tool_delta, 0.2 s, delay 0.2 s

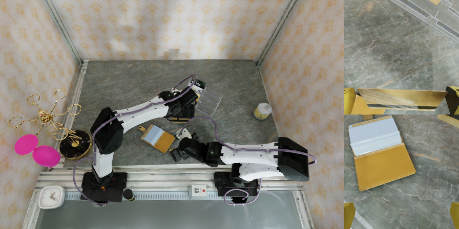R 57 883 341, -43 73 54, 77 -1 63, 92. L 59 833 482, 19 90 39, 98 -17 -9, 84. Camera 960, 2 87 49, 100 -2 0

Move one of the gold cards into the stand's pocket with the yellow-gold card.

R523479530524507477501 L565519501490538525489
